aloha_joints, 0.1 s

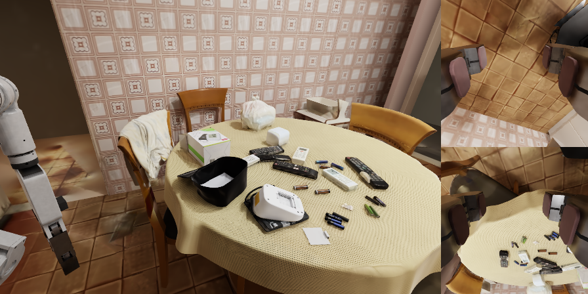R joints 73 24 151 103 -65 107 -147, 256 -513 135, 30 -1 -95, 0 100 -1, 101. L joints -149 -74 112 -107 -69 149 -22, 440 433 -68, -8 -3 -100, -67 -74 7, 102. Torso joints 24. Base. Head 0 26. Camera 49 -2 463, 90 0 -44, 0 -100 0
[-2.592, -1.292, 1.962, -1.863, -1.206, 2.596, -0.381, 1.00, 1.268, 0.415, 2.635, 1.797, -1.143, 1.873, -2.574, 1.00, 0.024, 0.000, 0.000, 0.000, 0.000, 0.459]

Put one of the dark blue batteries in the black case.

[-2.592, -1.292, 1.962, -1.863, -1.206, 2.596, -0.381, 1.00, 1.268, 0.415, 2.635, 1.797, -1.143, 1.873, -2.574, 1.00, 0.024, 0.009, 0.000, 0.020, 0.000, 0.459]
